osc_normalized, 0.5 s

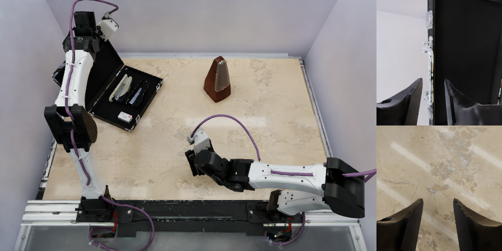R 173 -21 104, 68 46 -58, 56 -83 0, 46. L 558 403 267, 74 33 -58, -28 -63 -72, 32. Camera -157 6 955, 48 0 -88, 0 -100 0

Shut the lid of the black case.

[0.000, 0.000, 0.000, 0.000, 0.000, 0.000, -0.06, 0.031, 0.060, -0.030, 0.000, 0.000, 0.000, 0.27]
